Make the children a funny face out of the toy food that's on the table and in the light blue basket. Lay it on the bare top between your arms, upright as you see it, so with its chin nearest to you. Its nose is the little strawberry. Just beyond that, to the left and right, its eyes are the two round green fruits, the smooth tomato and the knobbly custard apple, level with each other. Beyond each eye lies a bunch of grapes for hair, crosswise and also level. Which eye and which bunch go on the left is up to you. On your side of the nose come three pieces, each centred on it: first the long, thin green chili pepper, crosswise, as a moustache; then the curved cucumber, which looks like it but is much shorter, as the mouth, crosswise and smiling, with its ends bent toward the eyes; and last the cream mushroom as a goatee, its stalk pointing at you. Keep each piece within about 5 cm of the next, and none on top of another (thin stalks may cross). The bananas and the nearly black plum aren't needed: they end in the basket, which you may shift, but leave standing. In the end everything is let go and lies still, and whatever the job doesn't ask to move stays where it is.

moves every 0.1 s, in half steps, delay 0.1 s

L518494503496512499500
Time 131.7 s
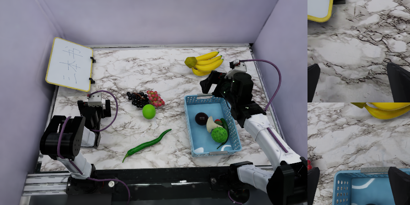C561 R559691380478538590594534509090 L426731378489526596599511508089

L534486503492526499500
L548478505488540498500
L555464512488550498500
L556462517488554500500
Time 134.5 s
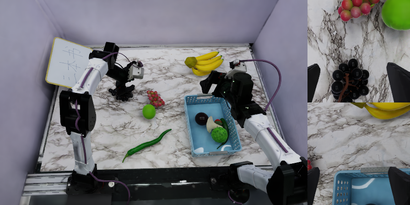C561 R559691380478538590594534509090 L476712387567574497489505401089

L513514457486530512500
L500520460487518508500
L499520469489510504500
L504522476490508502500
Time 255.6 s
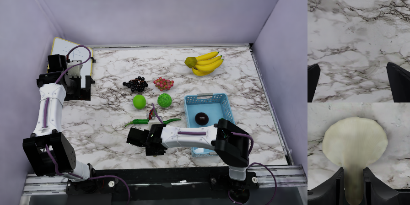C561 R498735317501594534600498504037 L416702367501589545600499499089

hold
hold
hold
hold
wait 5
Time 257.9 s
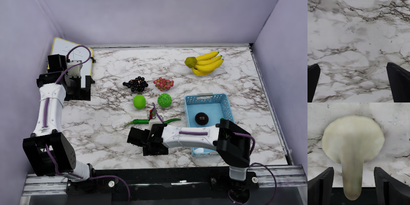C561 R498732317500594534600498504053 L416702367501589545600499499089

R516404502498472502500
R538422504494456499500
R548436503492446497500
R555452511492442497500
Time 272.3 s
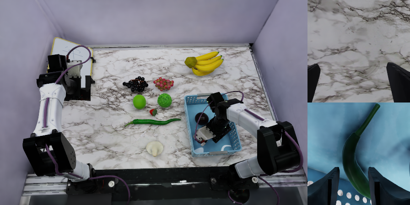C561 R573739340499600493439505579039 L416702367501589545600499499089

R501502496
hold
R500500498500498500461
R500500500500500500461
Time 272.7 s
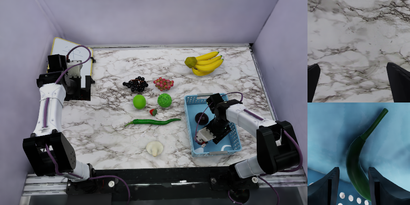C561 R573740339500600492438506578026 L416702367501589545600499499089

R500500500500500500474
R500498500500500500485
R500498500500500500485
R500500500500500500485
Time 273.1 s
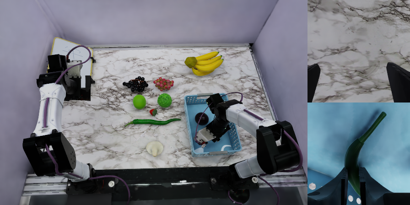C561 R573740339500600492438506578016 L416702367501589545600499499089

R492492501
R481484503
R479464505
R481444505
R489412508500506502490
R495390503500506502490
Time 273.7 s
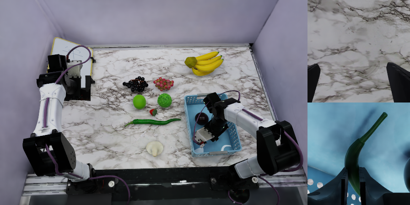C561 R570735341501600492436507576015 L416702367501589545600499499089

R499382496500506502490
R502386488498506502490
R505424481494506499490
R503456478492504499490
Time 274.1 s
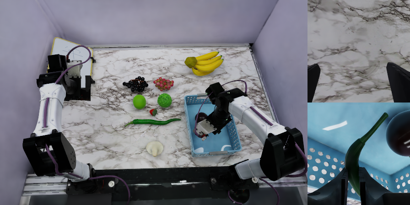C561 R569721343500600495436504577015 L416702367501589545600499499089

R503480480492504499490
R502484488
R499484496
R498484500
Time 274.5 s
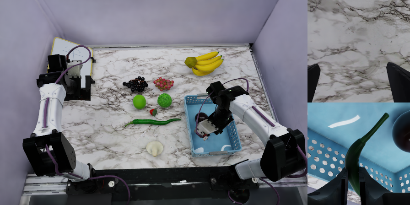C561 R570719340501600491436508577015 L416702367501589545600499499089

R498486502
R498490502
R498494500
hold
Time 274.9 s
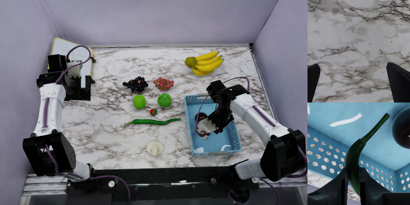C561 R570718340501600491437508578015 L416702367501589545600499499089

hold
hold
hold
R490468500502504502490
R482438501502506502490
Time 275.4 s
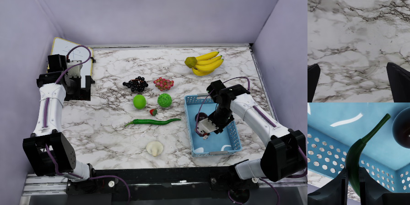C561 R570717340501600491438507578015 L416702367501589545600499499089

R453438501502514502490
R431458491498520500490
R418486481490528498490
R442504483488526496490
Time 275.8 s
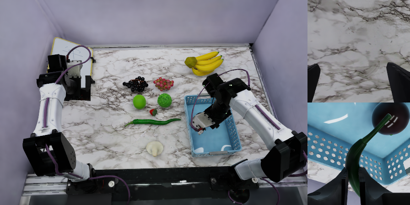C561 R560707342498600496441502580015 L416702367501589545600499499089

R443510491490530497490
R438510495494532497490
R415510497496532497490
R432512498496526497490
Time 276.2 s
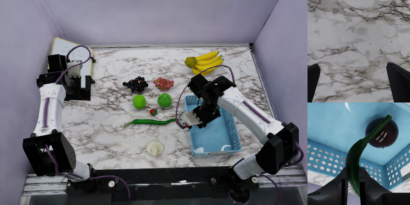C561 R552706341499600494449505586015 L416702367501589545600499499089

R431514500496530497490
R427514503498532500490
R408512504500534500490
R427514501500526500490
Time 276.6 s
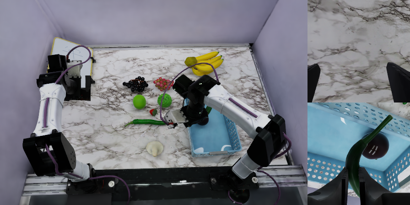C561 R541707340499600493460506591015 L416702367501589545600499499089

R427516501500528500490
R424514505500530500490
R406512508502532500490
R424516505500526500490
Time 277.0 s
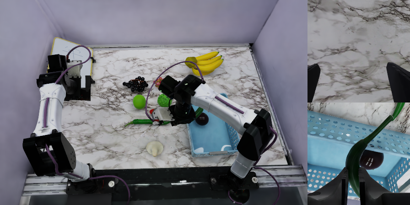C561 R529707340497600494470505595015 L416702367501589545600499499089

R429518499498528498490
R429516499496530497490
R411514502498532498490
R429518499498524498490
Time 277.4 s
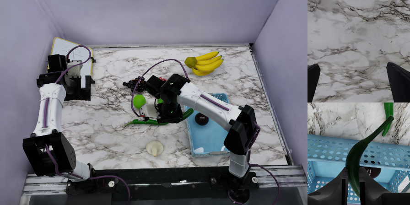C561 R517707341496600495482504598015 L416702367501589545600499499089

R434530492497524495490
R436534492497526495490
R419538500498530498490
R433538500498524498490
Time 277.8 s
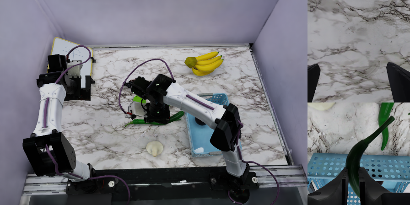C561 R505709340495600495493504600015 L416702367501589545600499499089

R448558498497522495490
R456570497497522495490
R447582500498522498490
R451570503502516500490
